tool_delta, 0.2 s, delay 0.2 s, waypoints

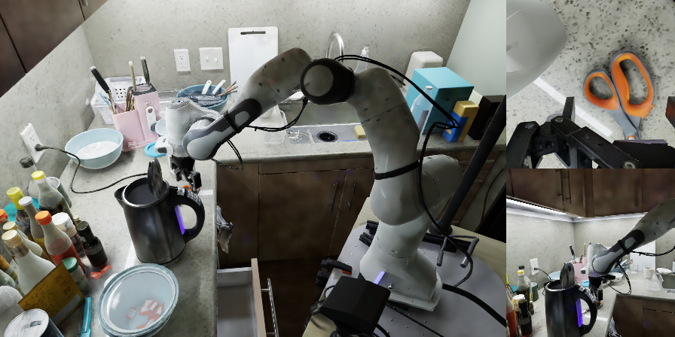R -240 793 889, -6 100 2, 70 6 -72, 88. Camera 984, 0 62 78, 100 0 0

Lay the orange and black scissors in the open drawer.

R501500512500499502499
